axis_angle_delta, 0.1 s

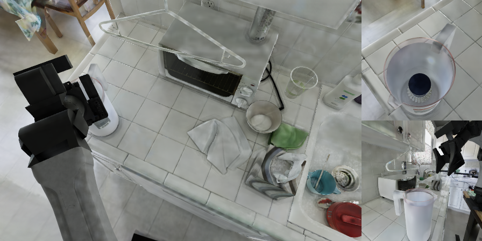R 323 283 289, 53 47 -71, 66 -75 0, 73. Camera 155 -15 800, 39 11 -91, 26 -96 -1

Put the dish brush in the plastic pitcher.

position: -0.7 -0.5 0.9; rotation: 0.98 0.18 -0.02 0.6; gripper: 7.4
